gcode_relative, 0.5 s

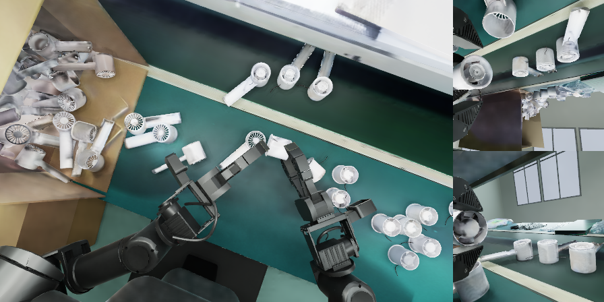R 365 -86 139, 72 68 -14, -18 -2 -98, 49. L 339 -16 156, 80 -49 -33, 27 -19 94, 74. Camera 266 32 758, 7 4 -100, 36 -93 -1

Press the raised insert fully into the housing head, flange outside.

T1 G91 G1 X7.2 Y2.9 Z4.1 A3.5 B6.1 C-4.9 S6.4
T2 G91 G1 X-2.5 Y-1.1 Z4.5 A-6.0 B1.1 C0.4 S74.1
